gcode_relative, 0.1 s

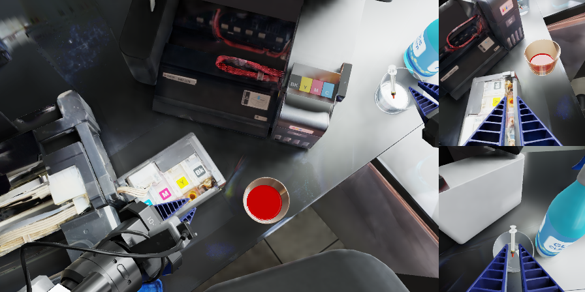R 336 -393 103, 83 23 -50, 27 -96 0, 18. L 254 34 100, 39 -74 -55, -92 -28 -27, 17. Camera 171 6 929, 20 -6 -98, -28 -96 0

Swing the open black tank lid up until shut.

T1 G91 G1 X0.0 Y0.0 Z0.0 A0.0 B0.0 C0.0 S17.1
T2 G91 G1 X-0.4 Y-0.4 Z-0.3 A0.0 B0.0 C0.0 S17.1
